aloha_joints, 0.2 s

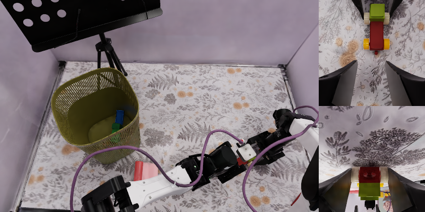R joints -12 114 74 -60 -12 50, 296 -305 15, -13 23 -96, -89 -46 1, 61. L joints -64 116 83 -3 -1 -1, 248 -186 87, 37 -71 -60, -89 -46 0, 48. Camera 45 48 873, 48 2 -87, 3 -100 -1
[-1.114, 2.028, 1.449, -0.058, -0.014, -0.009, 0.55, -0.214, 1.993, 1.292, -1.051, -0.207, 0.877, 0.70]

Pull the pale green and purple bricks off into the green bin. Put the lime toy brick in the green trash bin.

[-1.139, 2.188, 1.613, 0.088, -0.053, -0.025, 0.54, -0.214, 1.993, 1.292, -1.051, -0.208, 0.877, 0.23]
